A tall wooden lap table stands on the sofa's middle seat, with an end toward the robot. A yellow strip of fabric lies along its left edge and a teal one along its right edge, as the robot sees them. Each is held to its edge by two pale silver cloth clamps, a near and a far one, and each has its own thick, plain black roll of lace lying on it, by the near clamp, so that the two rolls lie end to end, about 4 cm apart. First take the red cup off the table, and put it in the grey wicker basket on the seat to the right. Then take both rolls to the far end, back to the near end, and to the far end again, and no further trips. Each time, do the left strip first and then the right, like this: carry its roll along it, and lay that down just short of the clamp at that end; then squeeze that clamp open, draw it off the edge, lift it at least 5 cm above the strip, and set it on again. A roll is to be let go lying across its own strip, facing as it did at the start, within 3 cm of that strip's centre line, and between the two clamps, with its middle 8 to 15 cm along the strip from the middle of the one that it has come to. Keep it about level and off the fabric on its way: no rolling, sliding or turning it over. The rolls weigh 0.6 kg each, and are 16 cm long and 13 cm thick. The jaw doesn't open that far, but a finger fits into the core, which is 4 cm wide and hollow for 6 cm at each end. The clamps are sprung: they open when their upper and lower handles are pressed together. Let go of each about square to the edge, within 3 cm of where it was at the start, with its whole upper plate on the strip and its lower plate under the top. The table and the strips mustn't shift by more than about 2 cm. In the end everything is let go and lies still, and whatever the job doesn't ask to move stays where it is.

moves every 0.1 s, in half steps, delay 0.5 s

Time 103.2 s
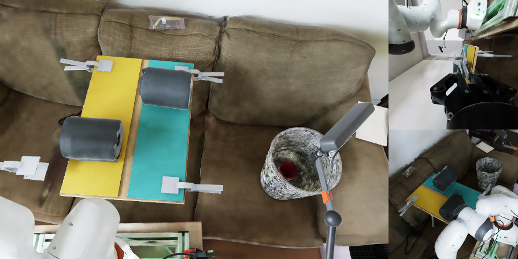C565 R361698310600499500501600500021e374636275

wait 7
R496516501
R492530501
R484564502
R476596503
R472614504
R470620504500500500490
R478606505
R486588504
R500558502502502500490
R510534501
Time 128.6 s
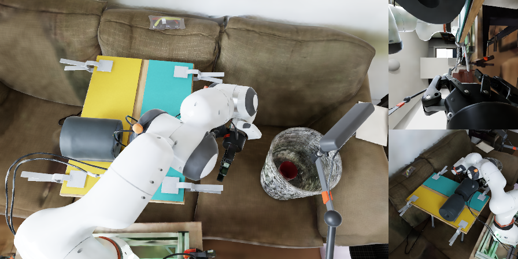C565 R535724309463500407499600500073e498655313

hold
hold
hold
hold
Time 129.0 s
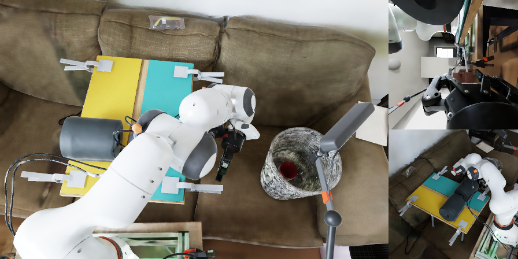C565 R535725309464499407499600499073e497656313

hold
hold
hold
hold
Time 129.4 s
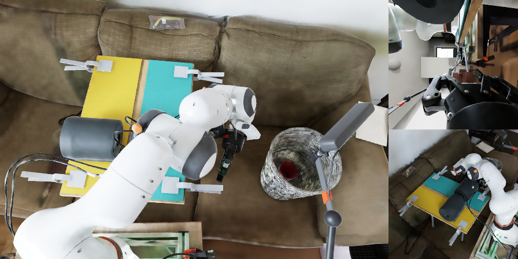C565 R535725309464499407499600499073e497656313

hold
hold
hold
hold
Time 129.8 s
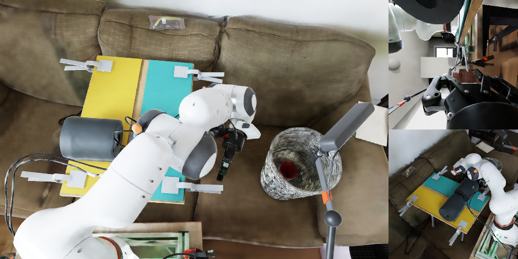C565 R535725309464500407500600500073e497656313

hold
R497498492
R494498487
R491498475
R487498463
R484498454502498500500
R479494448
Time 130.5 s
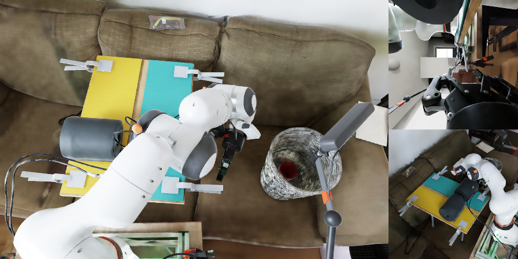C565 R535725309464500407499600500073e497656313

R477488446
R475484445
R473484449
R474486451503500494500
R475488459503500494500
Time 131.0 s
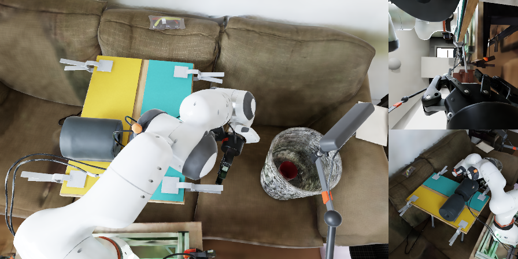C565 R534727305464498407498600499073e497653313

R477490463503500496500
R480492472
R483492478503500496500
R486494484503500494500
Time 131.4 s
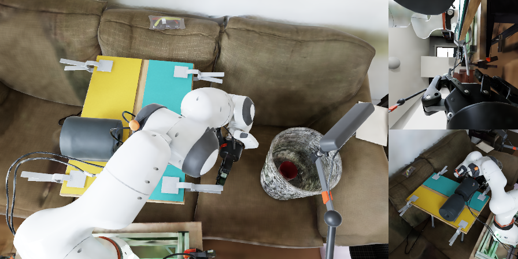C565 R533726299465498407497600499073e497647312

R488494487503500494500
R488494487503500494460
R489494489505500493460
R489494489503500496460
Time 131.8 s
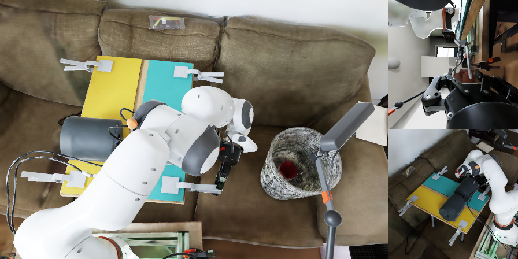C565 R531726297465497407497600498073e497643312

R489494489502500500460
R489500489500500502460
R489502489498500502460
R495502493498500502467
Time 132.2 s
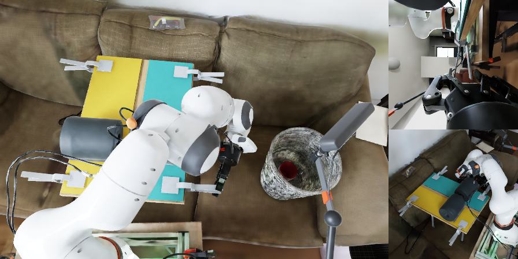C565 R531725296465499406500600499056e497641312

R500500498498500502475
R516498502498500502479
R531496502500500500479
R561496502500498500479
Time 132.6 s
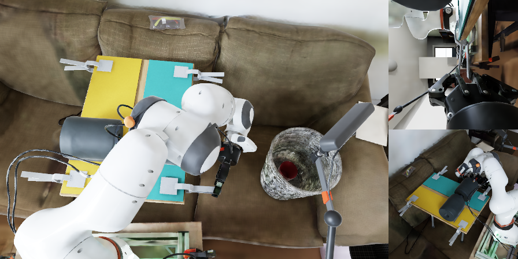C565 R530725295465501406501600501025e497638311

R591494502
R611494504
R620498505497496504490
R614502506495494507490
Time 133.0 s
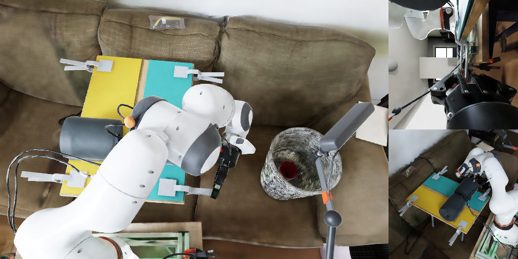C565 R530725294464500407500600500021e498638310

R604506509493494507490
R588502511491494505490
R576498512491494505490
R558478515493496505490
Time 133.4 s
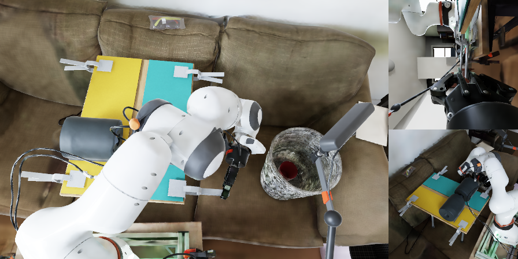C565 R542724293464504407502600504021e501641309

R544458515493496505490
R524420515493496505490
R508390515493496505490
R496376515495496505490
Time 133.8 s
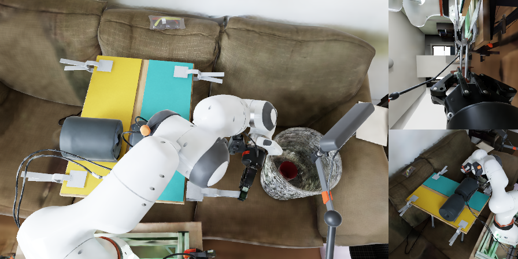C565 R554724293465504406502600504021e504649307

R485370512495494505490
R483390506493494507490
R484412502493494507490
R488444498491494507490
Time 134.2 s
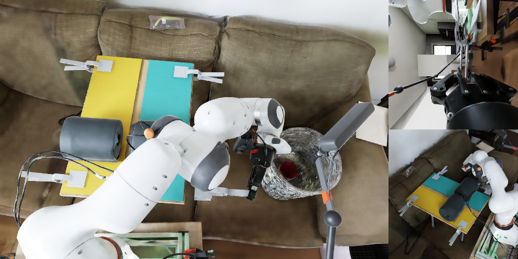C565 R559717293465503406502600503021e504650307

R494464497491494507490
R498478496491494507490
R502482500491494505490
R504484501491492505490
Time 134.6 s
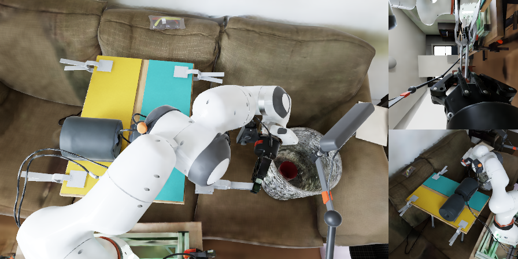C565 R558703295465505407503600505021e503640307

R507482505493492505490
R505484505495494505490
R501490506
R500494502
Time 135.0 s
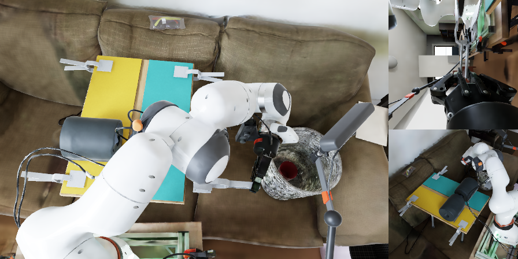C565 R556700294465504407502600504021e502636307

hold
hold
hold
hold
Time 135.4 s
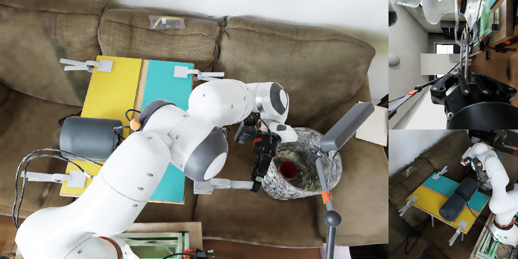C565 R557698295468501405500600501021e501636308

R500504500
R500504502
R500504502
R500504502
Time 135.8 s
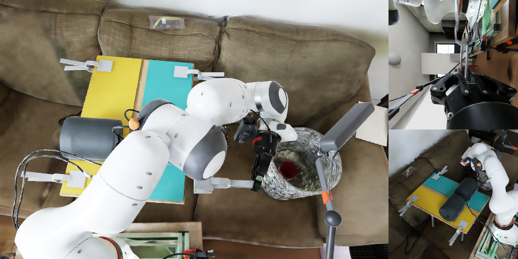C565 R557698294468500405499600501021e500636308

R500504502
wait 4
R504516501
R506532501
R512574500500504498490
R516612500
R512634500502506498490
R506642501504508498490
R489614505504508498490
R471580510505506495490
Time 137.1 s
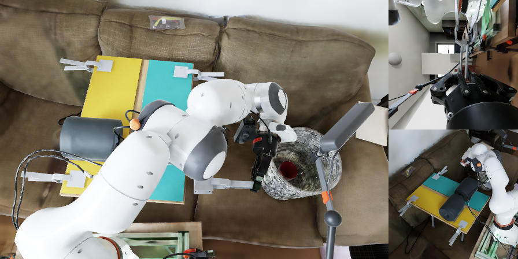C565 R557700294468499405499600500021e501640308

R449544515505506493490
R436520516505506493490
R423506514505504493490
R410500507503504496490
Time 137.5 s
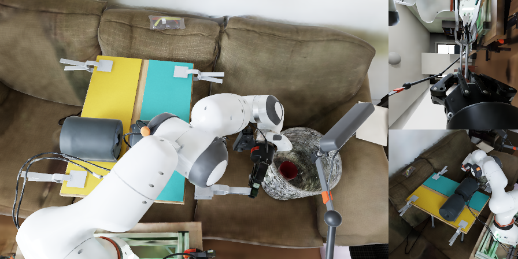C565 R558718293467498406497600499021e503653308

R400496503503504496490
R393494500503504496490
R399494495503502494490
R404494492503502494490
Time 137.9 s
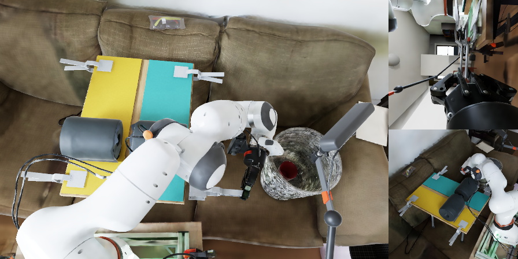C565 R552724294464498407497600499021e503656308

R420492490505502493490
R434494488505504493490
R452494488505504493490
R466494488505504493490
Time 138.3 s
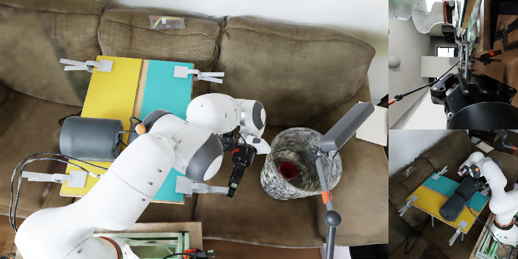C565 R540725296463497407497600498021e500650311

R474496489505504493490
R477498493505504493490
R479498495505504493490
R479500495507502493490
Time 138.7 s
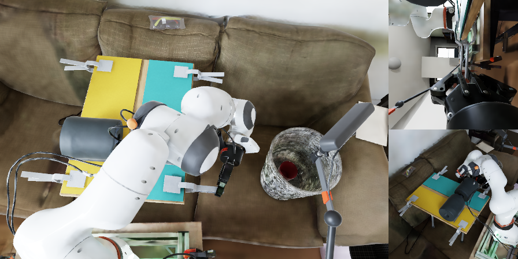C565 R532725296464496407497600497021e497644312

R483496494505502495490
R485494492
R489496491
R493502491
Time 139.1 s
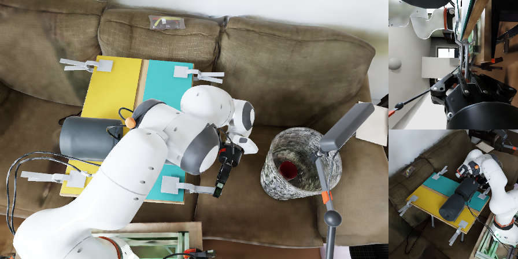C565 R531725296463497407498600498021e497641312

R497504494
R500504498
R502504502
R504502503
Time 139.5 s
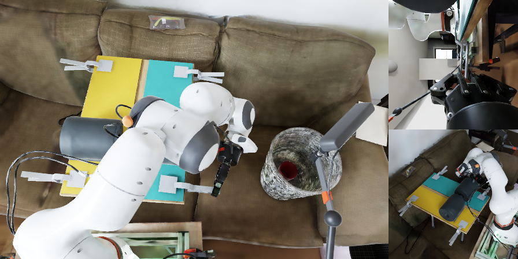C565 R529724296462501407500600501021e496638312

R504502503
R504502503
R504502503
R504502503
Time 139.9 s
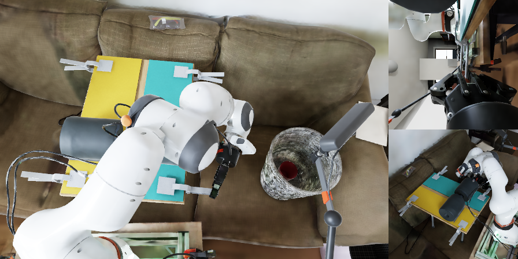C565 R528724294462500407500600500021e496637312

R504502503
R504502501
R504502501
R504502501
R502502500
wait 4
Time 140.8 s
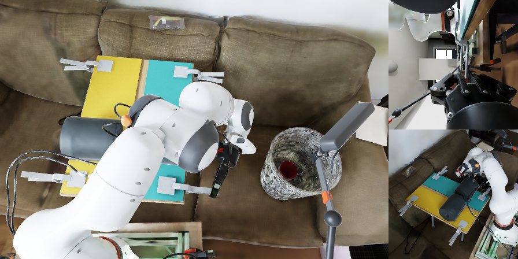C565 R529724295462501407500600501021e496637312

hold
hold
R500496500498500502540
R500496500498500502540
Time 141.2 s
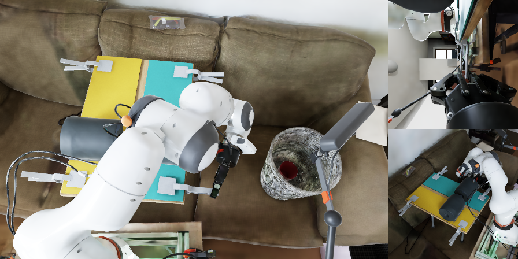C565 R529725295462501407500600500021e496638312

R500498500498500502540
R500498500500500502540
R500500500500500500534
R500500500500500500525
R505500509500500500517
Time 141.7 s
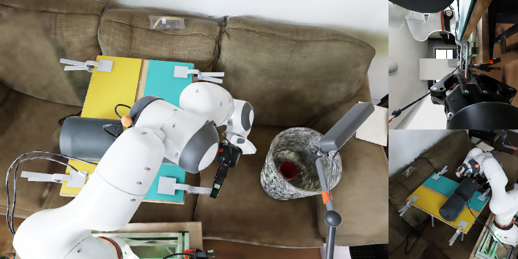C565 R529724295462500407500600500031e496638312

R509502521500500500508
R515504540
R521506556
R522508562
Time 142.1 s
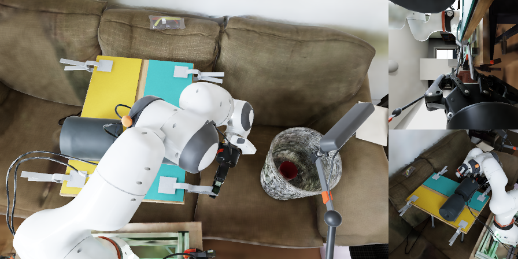C565 R529724295462499407499600500066e496638312

R522510564502498498500
R516500579507494495500
R510486595513490494500
R495462622521480491500
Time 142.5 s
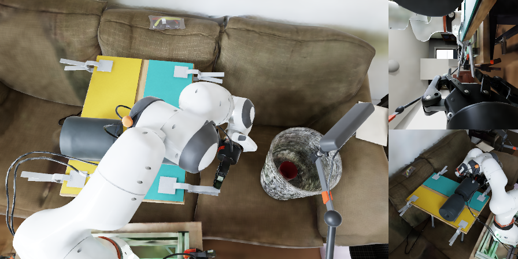C565 R530722300462499407499600499074e496642313

R484444643525474491500
R465432654527466491500
R451424655527460491500
R434422646525456493500
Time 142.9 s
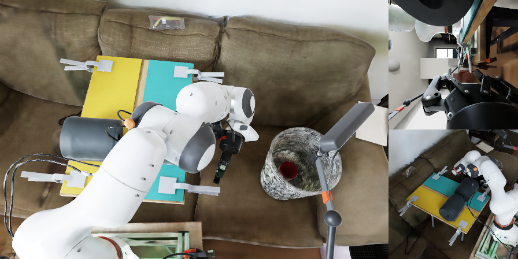C565 R532721309464501407500600501074e493647315

R422424635522452495500
R404432619516450496500
R393438606510448497500
R376448588505446495500
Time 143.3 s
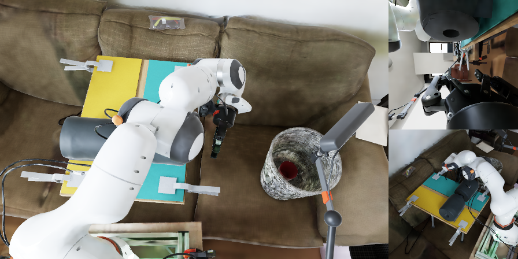C565 R527712332479514403503599514074e485646320

R366454576503446494500
R358460558501446494500
R353462545499446492500
R351466531501446492500
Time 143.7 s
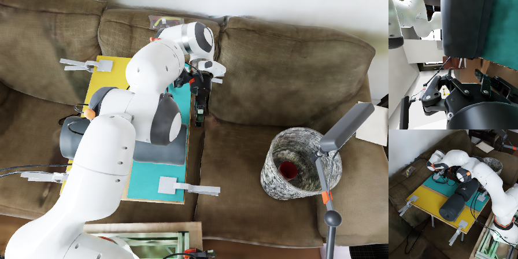C565 R509701355507524403499597524074e467640325

R348468523503446492500
R346470514505448489500
R346474510507446489500
R345476502509446491500
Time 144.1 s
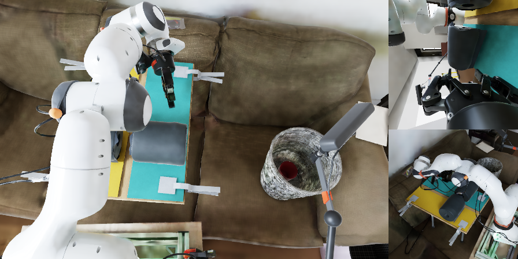C565 R487696365530524408495597524074e452636326

R344478498509444493500
R347482487509442493500
R349484483509440495500
R353490468507438495500
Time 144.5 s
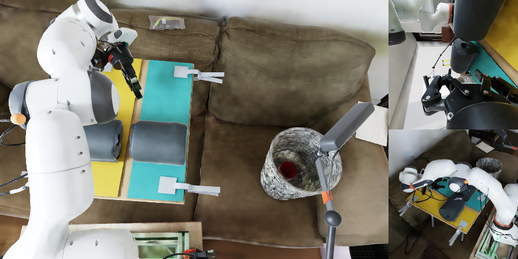C565 R460691369554522419491597521074e434631324

R357494458505436495500
R373504440501434492500
R385512424499432490500
R416526408494434487500
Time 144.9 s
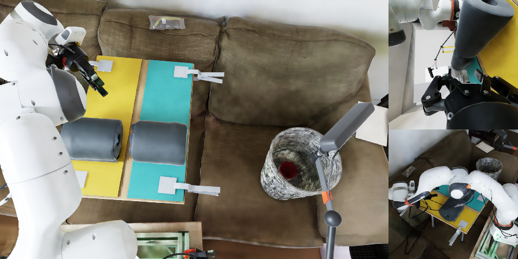C565 R430688368577521439488598518074e417625317

R440534397492436483500
R477538400492446481500
R502538409494454481500
R524530434496466486500
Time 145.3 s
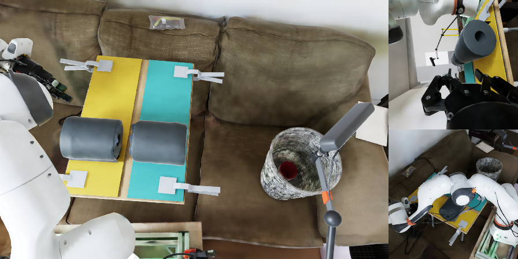C565 R408688360591517461487598511074e406622309

R535522457499474492500
R532510480504482499500
R526502495506488503500
R516498502507490507500
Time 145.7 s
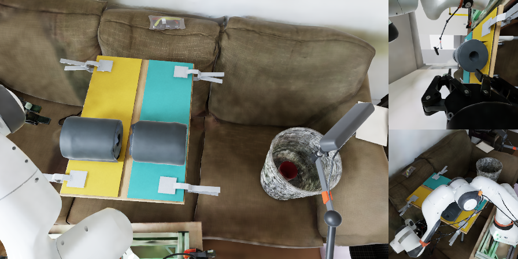C565 R398693343599503485497600500074e398619301

R513498504507490509500
R513500504507490509500
R513502504507490509500
R512502500505492507500
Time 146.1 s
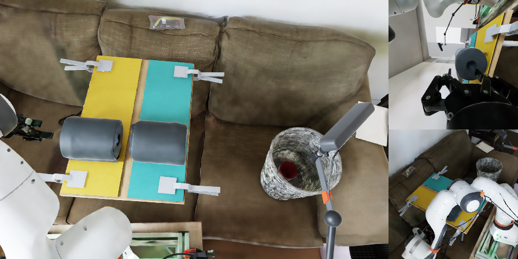C565 R400696337600496492504600496074e397618299

R510502497502496504500
R507504495
R506506497
R502506500
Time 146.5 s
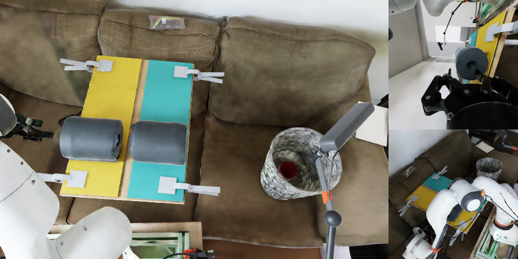C565 R400696338600498494502600499074e397616298

R498504500
R496502501
R496502501
R496502501
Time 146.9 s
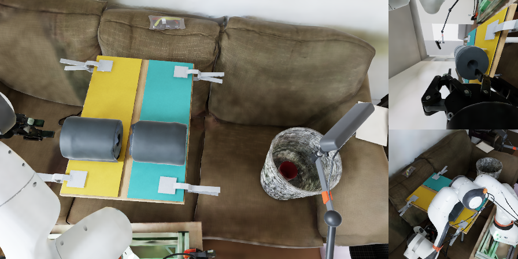C565 R402695338600500497500600500074e399613297

R496502502
R496502502
R496502502
R496502502
R496502502
R496502501
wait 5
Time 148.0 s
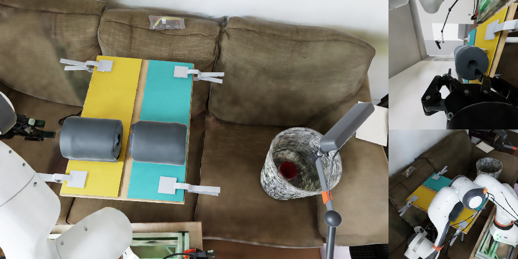C565 R402696338600500497500600500074e399613297

R500496498
R500494498
R500496498
hold
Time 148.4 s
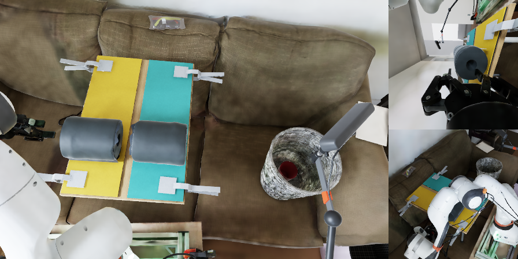C565 R402696338600500496500600500074e399614298

hold
hold
R510498497
R519496494
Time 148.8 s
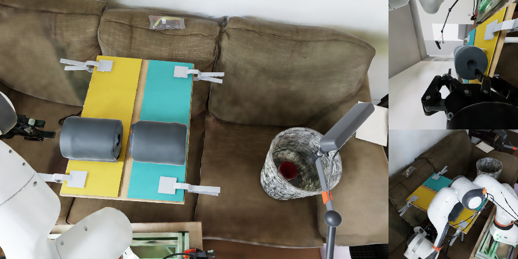C565 R402696338600500496500600500074e399614298

R535496491
R551494489
R561494490500498502500
R563492490
R563494492503494506500
R562494494505494505500
R558496497505494505500
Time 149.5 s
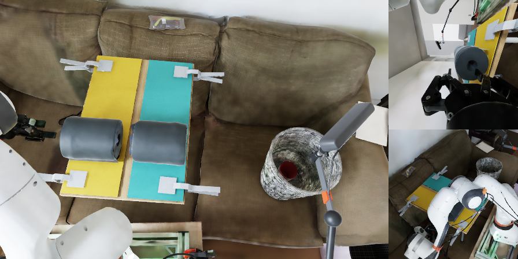C565 R404696338600498496501600499074e400613298

R556496499505494505500
R554498499505494505500
R552498499505494507500
R548498500505494507500
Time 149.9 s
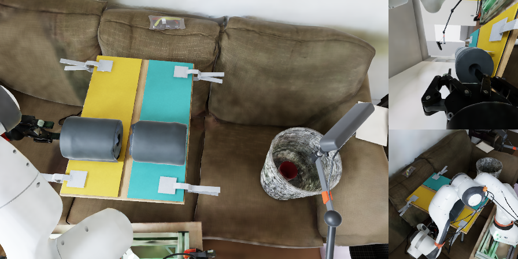C565 R410696337600497495503600498074e402611298

R542498501505494507500
R534498502505494505500
R526498501505494505500
R522498501505494505500
